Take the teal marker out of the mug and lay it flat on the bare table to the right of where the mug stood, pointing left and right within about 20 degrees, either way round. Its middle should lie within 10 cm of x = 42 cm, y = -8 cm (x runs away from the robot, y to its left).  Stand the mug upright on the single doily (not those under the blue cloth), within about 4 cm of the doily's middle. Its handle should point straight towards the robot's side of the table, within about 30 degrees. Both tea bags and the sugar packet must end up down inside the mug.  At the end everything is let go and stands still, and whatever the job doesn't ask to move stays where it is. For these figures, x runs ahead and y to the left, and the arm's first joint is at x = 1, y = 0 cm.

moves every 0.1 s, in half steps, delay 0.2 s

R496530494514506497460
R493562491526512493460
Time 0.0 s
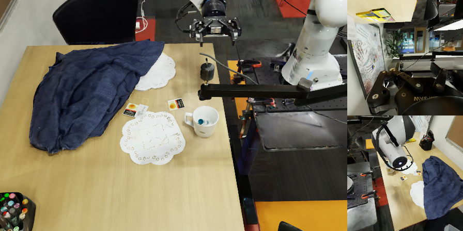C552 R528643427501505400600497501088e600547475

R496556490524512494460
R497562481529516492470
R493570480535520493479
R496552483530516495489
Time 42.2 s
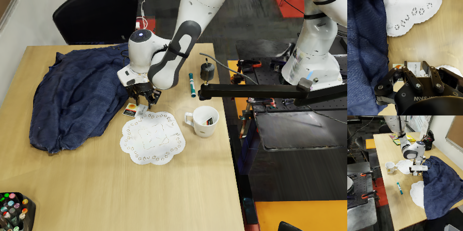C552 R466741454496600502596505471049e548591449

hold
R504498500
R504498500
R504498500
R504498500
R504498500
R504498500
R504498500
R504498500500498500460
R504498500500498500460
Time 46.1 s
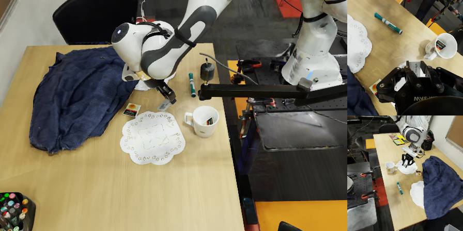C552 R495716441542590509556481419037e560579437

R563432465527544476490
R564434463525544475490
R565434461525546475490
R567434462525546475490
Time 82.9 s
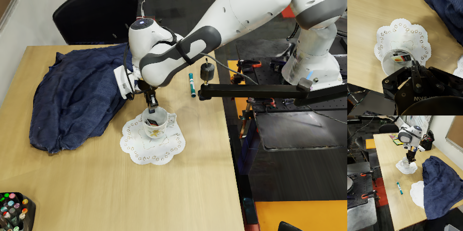C552 R476720430503600491467509594006e571588416

R476520490500508500495
R475518492502506501495
R475514492
R474510494
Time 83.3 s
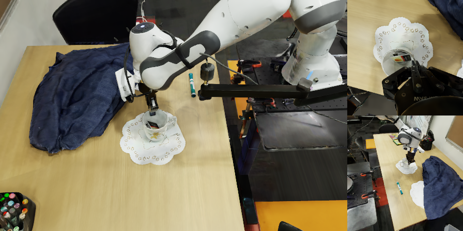C552 R477723429504600491471510595006e570590415

R473506493
R473504493
R473502493
R474502494
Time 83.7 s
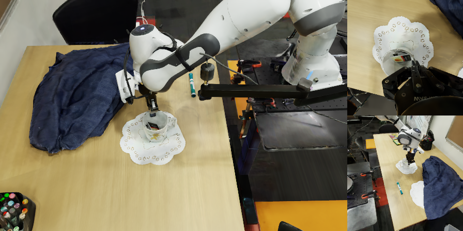C552 R477724429504600491472509596006e570591414

R478504496
R486504499
R491504501
hold
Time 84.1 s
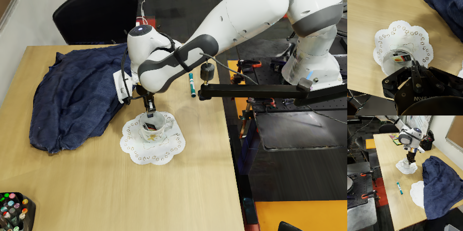C552 R475724428503600491472509596006e569592414

hold
R504500501
R506500500
R506500500
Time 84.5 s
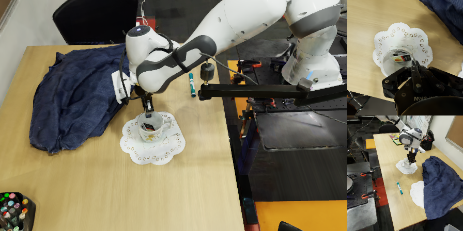C552 R473725428503600491473509596006e568593415

R506500500
R506500502
R504500501
R506500502
R504500500
R504500501500500500529
R506500502500500500529
R504460506500500500527
R503418510500500500518
R507386526498500499509
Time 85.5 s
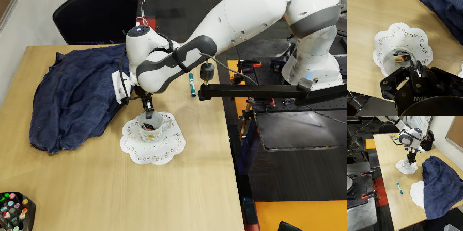C552 R473725428503600491473509596016e568593415

R517366539
R531370558495502496500
R540378572495502496500
R540418550495502496500
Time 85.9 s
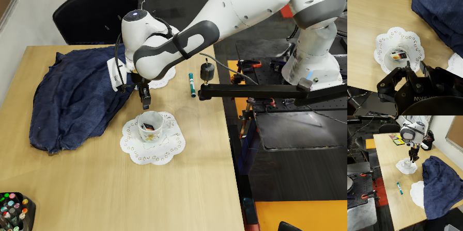C552 R470711433501600494472507596034e571586417

R536454523494500498500
R530482499494496498500
R525494491497494497500
R519496490
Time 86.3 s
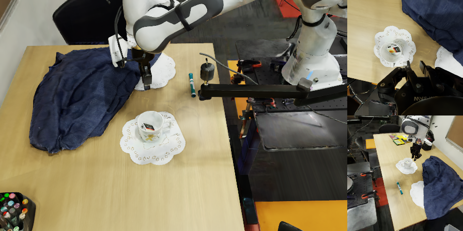C552 R472699442502600492475508596034e574577422

R516494493
R510492496
R507492499
R504492501
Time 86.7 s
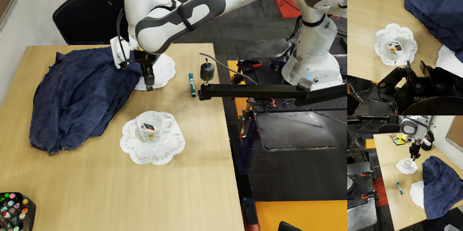C552 R474699441503600492473509596034e575577421

R502494501
R502496501
hold
hold
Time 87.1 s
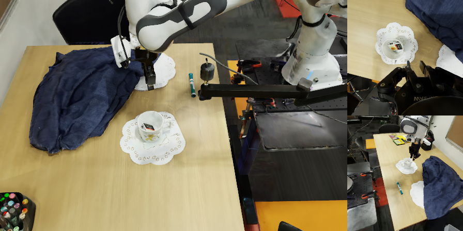C552 R475698441503600491472509596034e576576422

hold
hold
hold
hold
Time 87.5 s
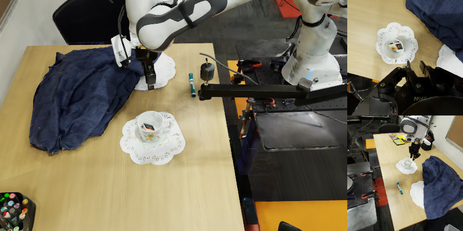C552 R475698441503600491472510596034e576576422

hold
hold
hold
hold
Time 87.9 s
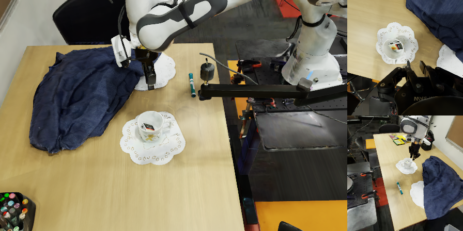C552 R475698441503600491472510596034e576576422

hold
hold
hold
hold
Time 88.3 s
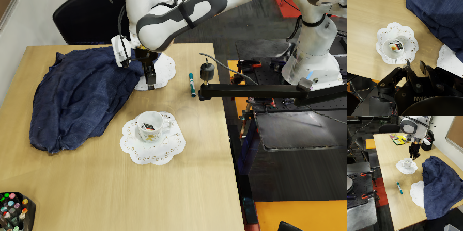C552 R475698441503600491472510596034e576576422

done
